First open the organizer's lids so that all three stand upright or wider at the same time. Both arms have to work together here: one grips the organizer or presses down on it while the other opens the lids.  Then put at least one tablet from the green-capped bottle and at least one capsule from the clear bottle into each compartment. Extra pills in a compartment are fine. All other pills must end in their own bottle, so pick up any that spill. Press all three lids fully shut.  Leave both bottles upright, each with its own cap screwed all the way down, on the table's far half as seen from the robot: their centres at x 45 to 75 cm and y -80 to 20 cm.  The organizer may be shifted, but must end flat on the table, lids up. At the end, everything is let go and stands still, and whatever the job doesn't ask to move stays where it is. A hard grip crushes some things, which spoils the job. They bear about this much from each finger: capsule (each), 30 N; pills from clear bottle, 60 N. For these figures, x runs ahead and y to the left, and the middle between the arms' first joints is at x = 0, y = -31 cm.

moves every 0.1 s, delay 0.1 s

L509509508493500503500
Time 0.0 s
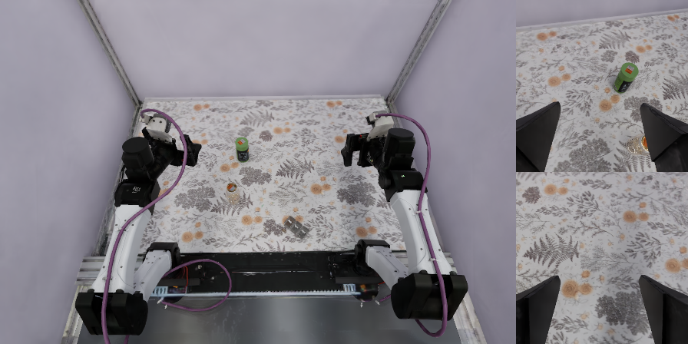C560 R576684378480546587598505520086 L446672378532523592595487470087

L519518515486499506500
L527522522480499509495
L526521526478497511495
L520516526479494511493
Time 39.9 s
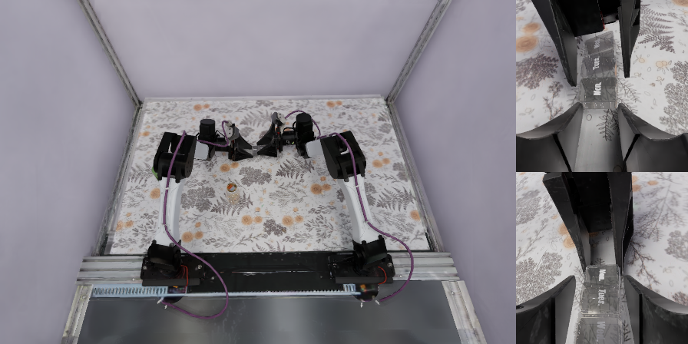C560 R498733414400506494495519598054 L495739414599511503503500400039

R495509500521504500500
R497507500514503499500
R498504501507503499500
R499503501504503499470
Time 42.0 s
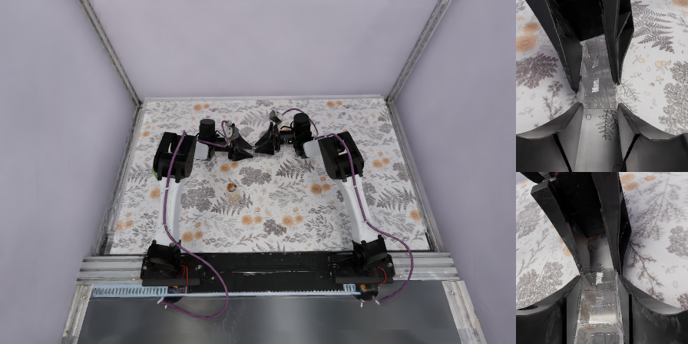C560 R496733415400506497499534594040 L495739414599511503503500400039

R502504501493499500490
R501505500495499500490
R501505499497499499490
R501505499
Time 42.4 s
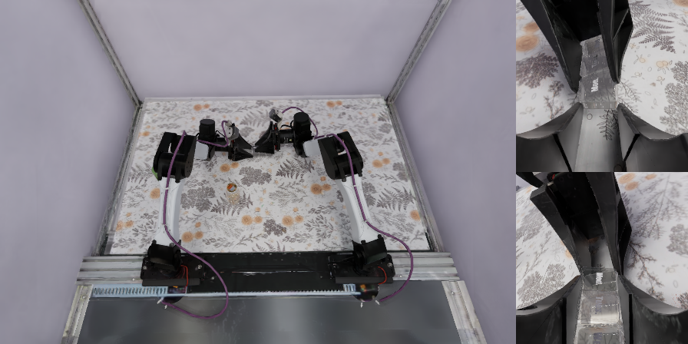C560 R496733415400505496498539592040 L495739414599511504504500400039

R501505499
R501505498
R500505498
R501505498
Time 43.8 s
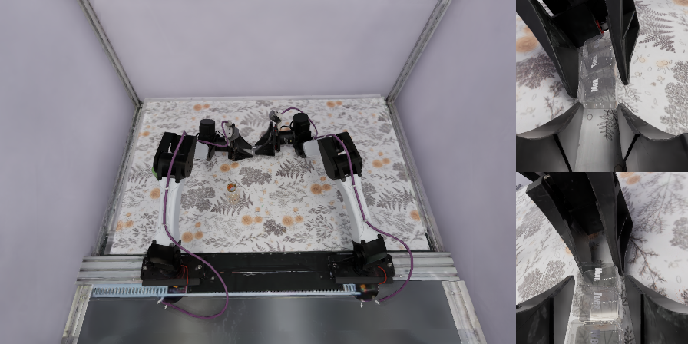C560 R496735415400506494497539592058 L495739414599511503503501400039

R498488503529500504507
R497484504531499504512
R496481505533499504508
R495477506535499505512
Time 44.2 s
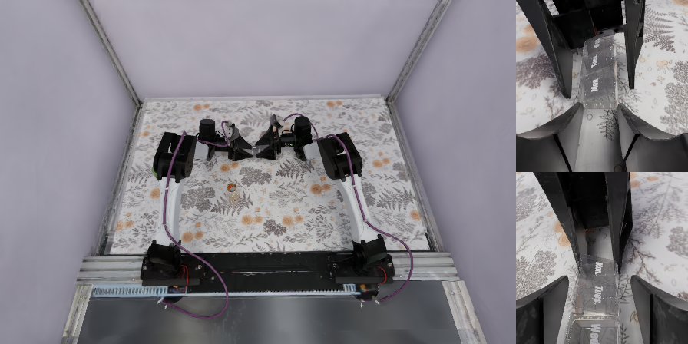C560 R497737415400505494495519598071 L495739414599511503503501400039

R494473506537499505507
R493470506538498506511
R493468506539498506507
R493468506531498505505
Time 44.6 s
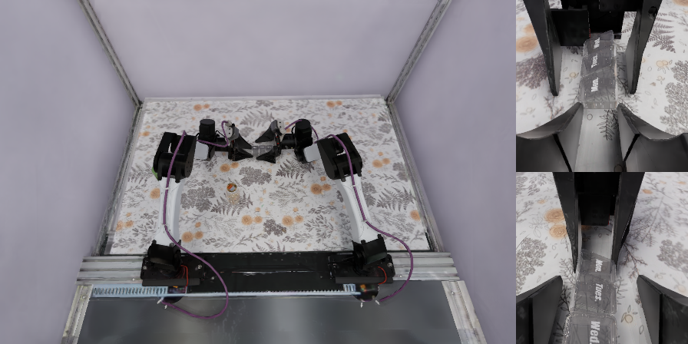C560 R497737416400504495494493600084 L495739414599511503503501400039

R494471504523498504500
R494473502515499503500
R495474502512499503500
R495475502510499502500
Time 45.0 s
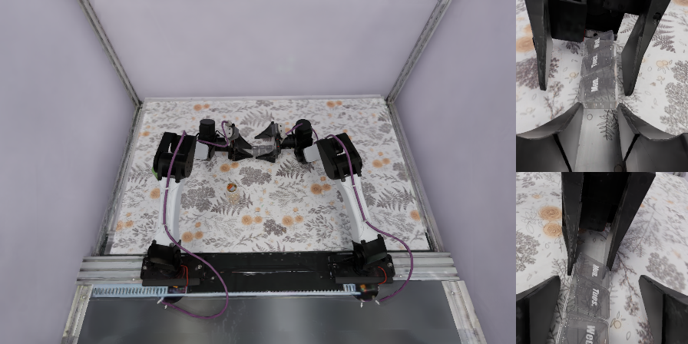C560 R496735416400502494494479597086 L495739414599511503503501400039

R495476502509499502500
R495477501508499502500
R496480501505500502500
R498486501503500501500
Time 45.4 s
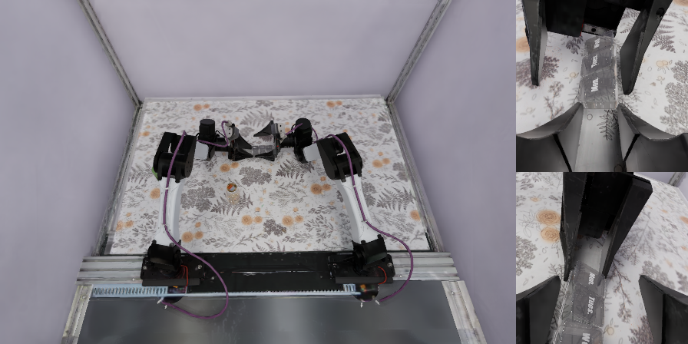C560 R495732417400501493493472596086 L495739414599511503503501400039

R500495501
hold
R501505500
R501504500
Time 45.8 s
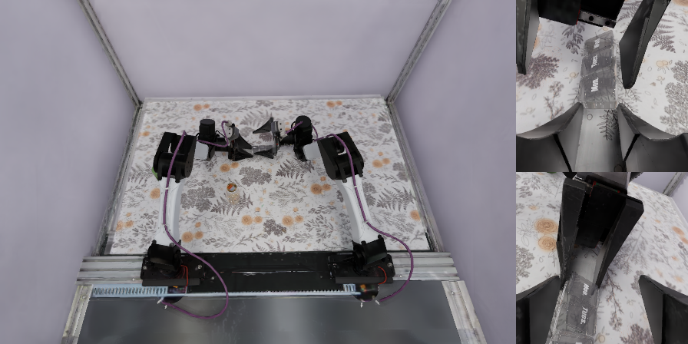C560 R495728417400501493493469595086 L495739414599511503503501400039

R501504500
R501504500
R501504500
R501504500
R501504500
R501503500
R501503500
R501503500
R501502500
R501502500
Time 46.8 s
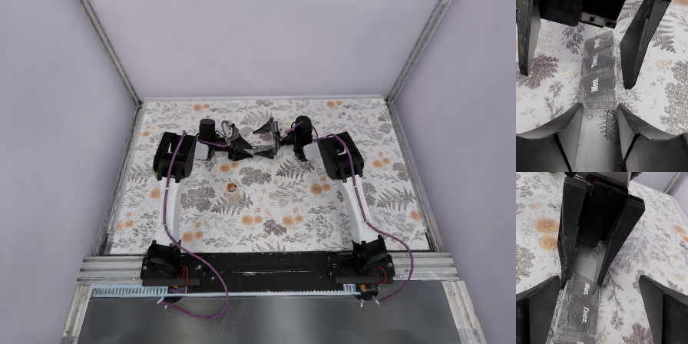C560 R495729417400501493493469595086 L495739414599511503503501400039

R501503503
R501504506
R501503508
R500502510
R500500512
R500500513
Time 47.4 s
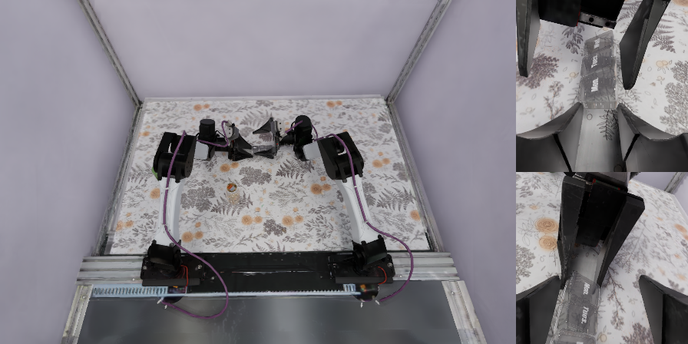C560 R495728417400501493493470595086 L495739414599511503503500400039

R501501513
R501501513
R501500513
R501500512
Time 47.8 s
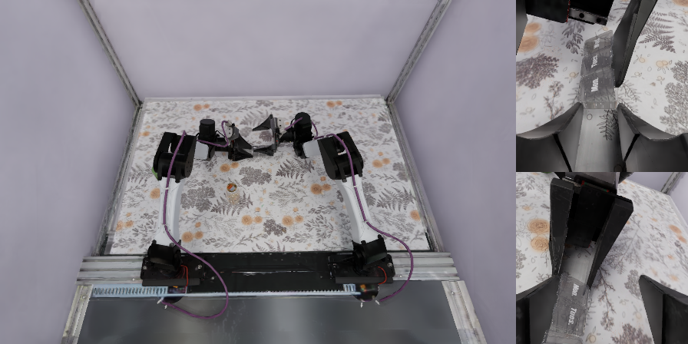C560 R494727420400501494494470595086 L495739414599511503503500400039

R502500514500501500500
R502500515500503500500
R503501517500504500500
R503501519500505500500
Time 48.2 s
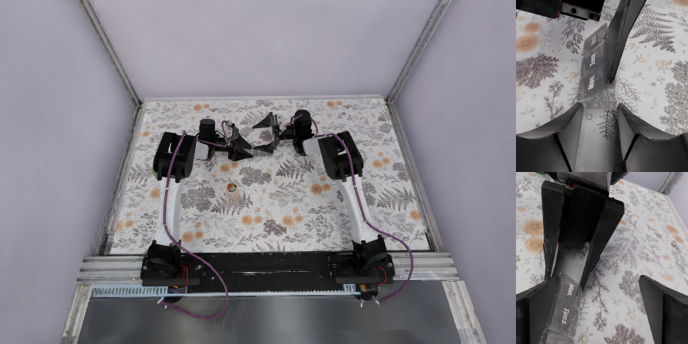C560 R494726422400501494494470595086 L495739414599511503503500400039

R503501521501506500500
R503502523501507501500
R503503523501506501500
R502503523501505500500
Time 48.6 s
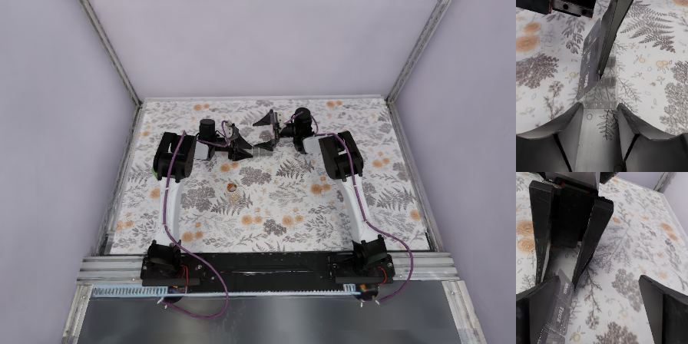C560 R495725425400501496496471595086 L495739414599511504503500400039

R502502520500504500500
R502500518500503500500
R502501515501503500500
R502502513
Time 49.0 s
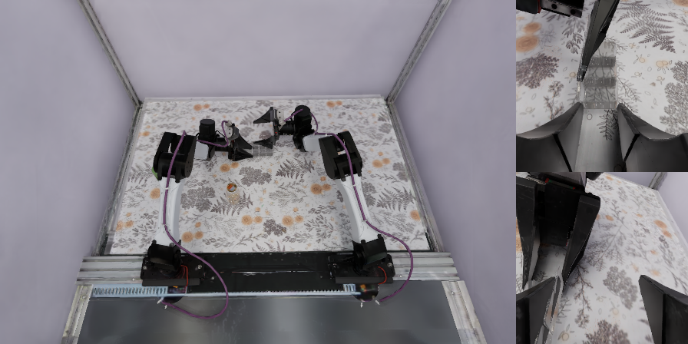C560 R495725428400501498498471596086 L495739414599511504503500400039

R502502512
R502501511502502501500
R503496510502502501500
R505492509502502501500
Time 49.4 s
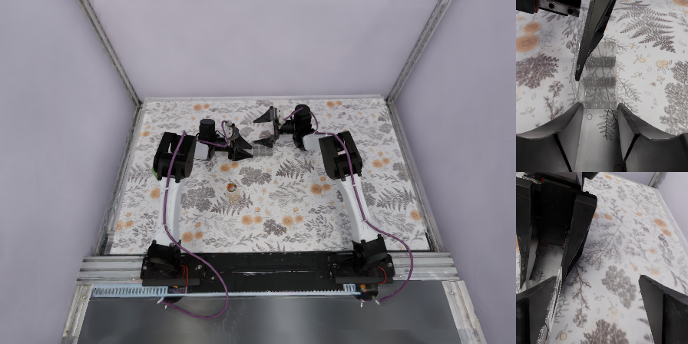C560 R495725429400502498498472596086 L495739414599511504503500400039

R516487507503502501500
R526483505503502501500
R539483504503502501500
R543479503504501501500
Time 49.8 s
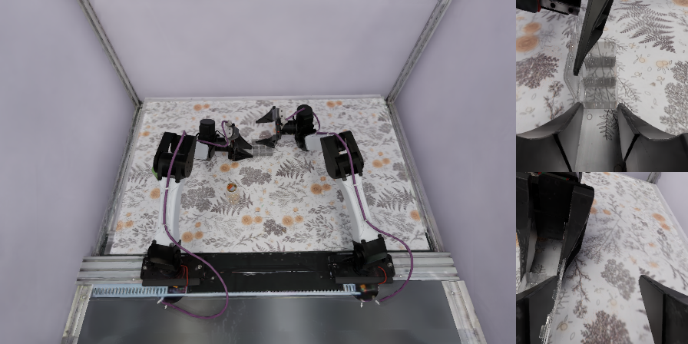C560 R499727429400502500500475597086 L495739414599511504504500400039

R539474502507499502500
R527473501508498502500
R520477499508498502500
R516481497506497501500
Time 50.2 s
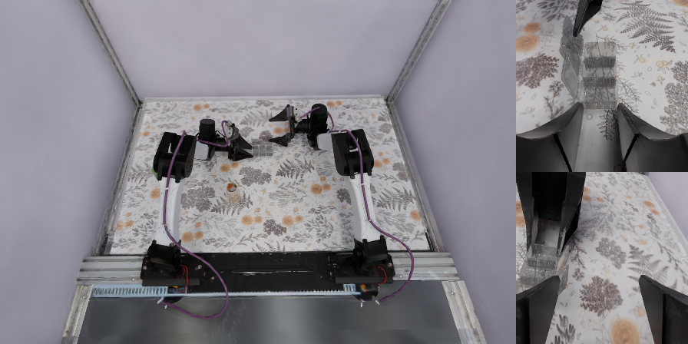C560 R511725431400502504503475597086 L495739414599511504504500400038

R515483497506497501500
R512483497506497501500
R513482498506498501500
R512483499506498501500
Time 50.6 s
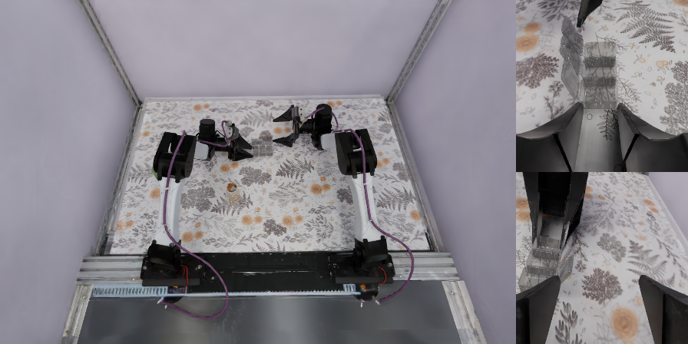C560 R515725430400502503502475597086 L495739414599511504504500400038

R511482499506498501500
R510482499506498501500
R509482499506498501500
R507482499506498501500
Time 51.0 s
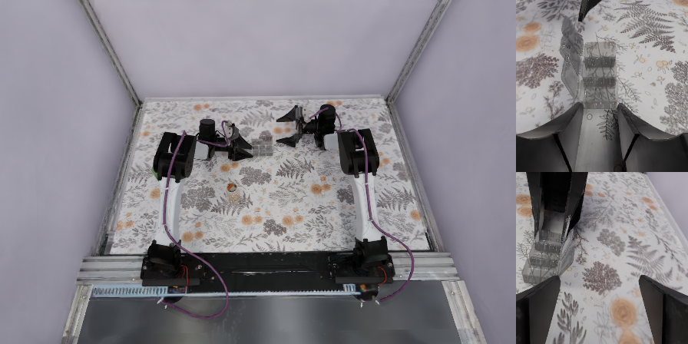C560 R518726430400502503502475597086 L495739414599511504504500400038

R504482499506498501500
R502482499505498501500
R501483499505498501500
R501483499505498500500
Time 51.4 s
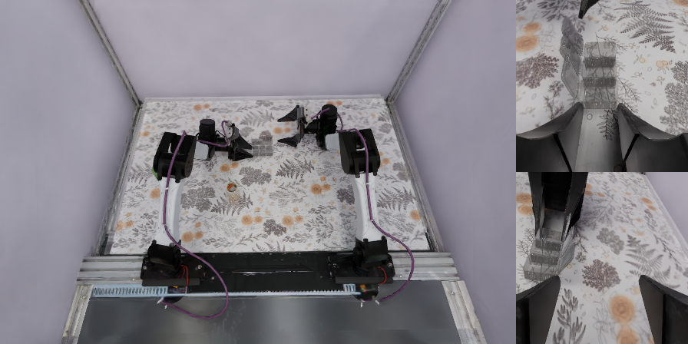C560 R519725430400501502502474597086 L495739414599511504504500400038

R501483499505498500500
R501485500504498500500
R501490500503499500500
hold
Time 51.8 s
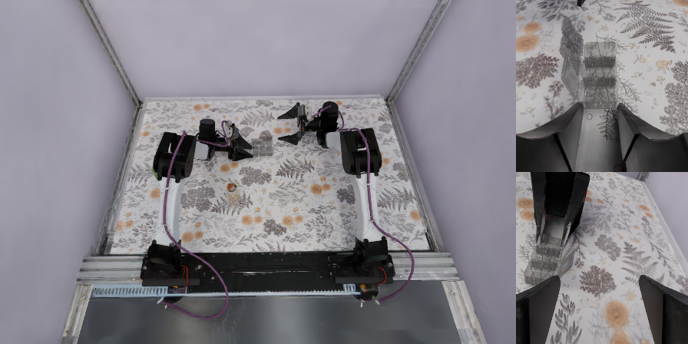C560 R519721430400501501501470596086 L495739414599511504504500400038

R501504501
R501504501
R500504501
R500503501
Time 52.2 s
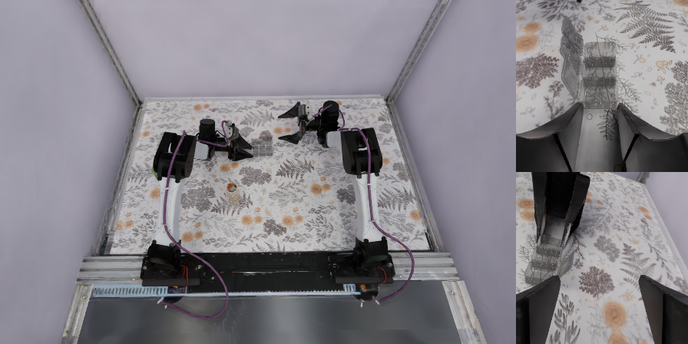C560 R520720430400501500500470595086 L495739414599511504504500400038

R500502501
R500502501
R500502501
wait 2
R500487498 L500500500500500500514
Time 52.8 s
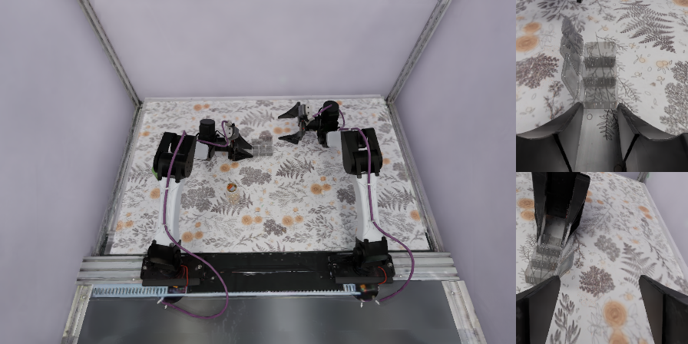C560 R520720430400501501500470595086 L495739414599511504504500400038

R500473496 L501500500500500500512
R500461492496501502500 L498499501500500500523
R500449488494501503500 L495499502501500500513
R500447483490502505500 L489497503501500500509
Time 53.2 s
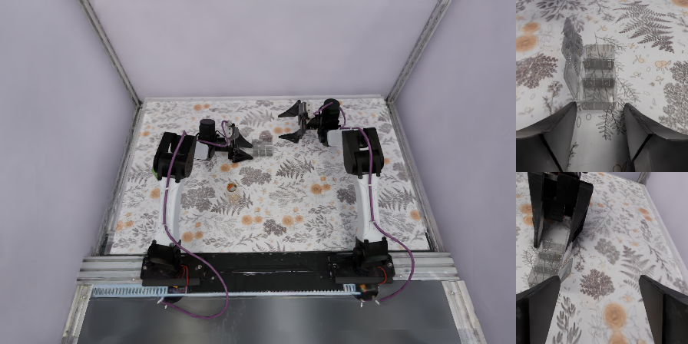C560 R520716429400501500500472596086 L495739414599511503503500400057

R500451479487503506500 L483496504
R499456475484503507500 L475490504
R499458474483503508500 L468485506
R498457474483504509500 L474475500500495507500
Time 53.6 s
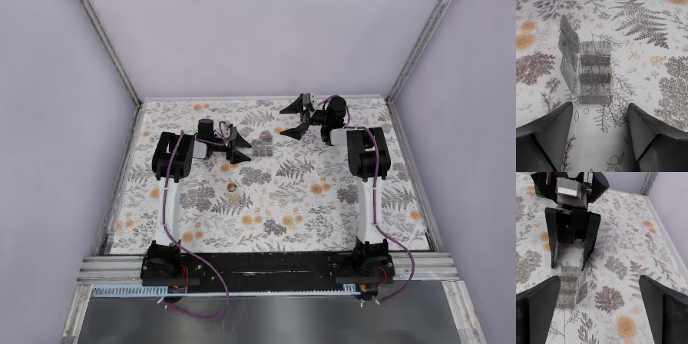C560 R520704423400497500501484599086 L492739413599510501501500400061

R498456473484505509500 L483466493498493515500
R499456471484505509500 L491458484498492521500
R499456470484505510500 L494452480500493524500
R499458469484505510500 L496455475501494525505
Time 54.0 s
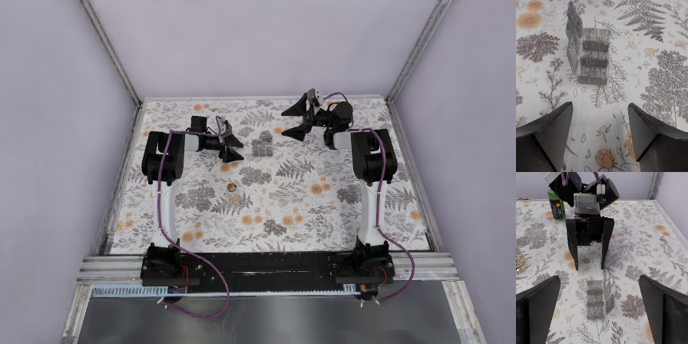C560 R521695414400493503503501600086 L485733411597524508510493401061

R498462469484505510500 L496463472499493526505
R498465468483505510500 L494471469497492527505
R497465467483505511500 L491474469497491527500
R496467466483505511500 L490473470498491527500
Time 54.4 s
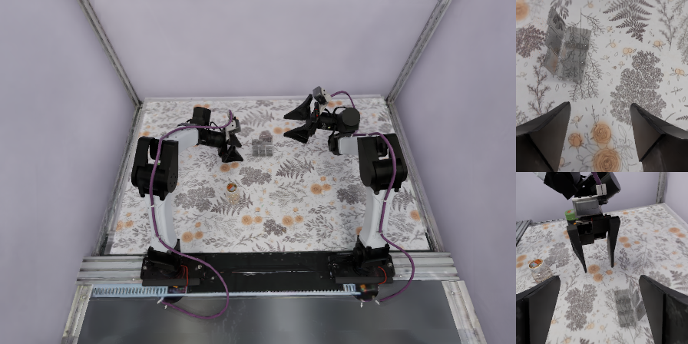C560 R522686404401488508506517598086 L485723402587548511517492402066

R496468465483505511500 L490473469498491527500
R497471465483505511500 L489474468498490526500
R498472465483505510500 L489475467498489526500
R498475465483506510500 L488475468498488526505
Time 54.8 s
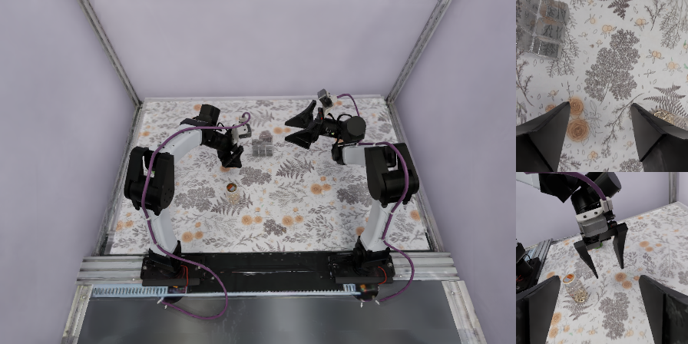C560 R522678392402483513507533594086 L484718391570570512524493403067

R498478465483506510500 L488476468498487526505
R498482465481506510500 L488477468499487525500
R498486466480505510500 L488476471500487525500
R499491471481505510500 L490476473503489517500
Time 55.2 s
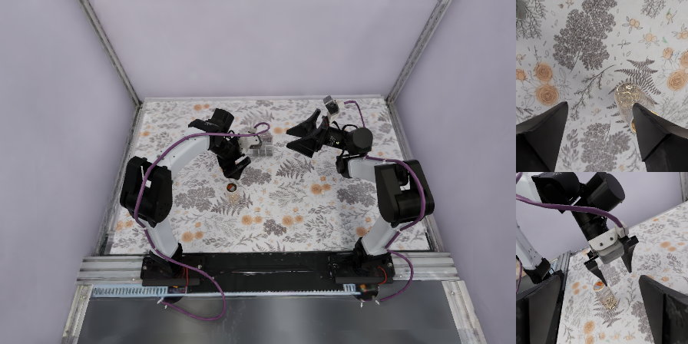C560 R522671379404479518507545589086 L481716377546588509532494405071

R499494476483505509500 L492477477505491510500
R499497482485505508500 L493481480507492503500
R499499487487504507500 L495486483506494501500
R499501489489504506500 L498492490505495499500
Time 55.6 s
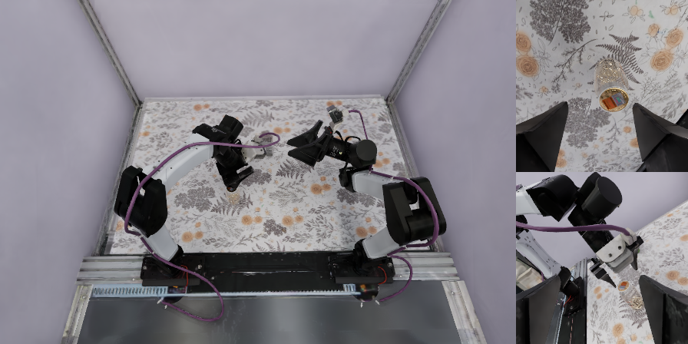C560 R522669370405477522505557582086 L478713367533594511537498407071

R499502490490504505500 L503495497505497498500
R499503491491504505500 L505497500505497497500
R499502492492503505500 L506496503506498496500
R499502493492503504500 L508493505507498494500
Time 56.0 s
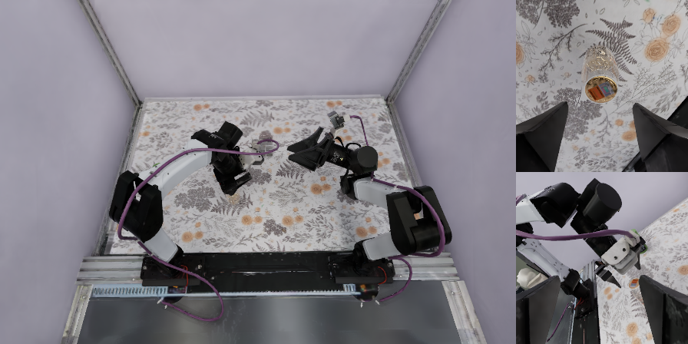C560 R522669366406476525505562578086 L476715362529595509539497408071

R499503493492503504500 L509492507508498493500
R499502492493503504500 L510492509509498493500
R499502494495503504500 L511491510509498493500
R499503498495503503500 L512490511509499493500
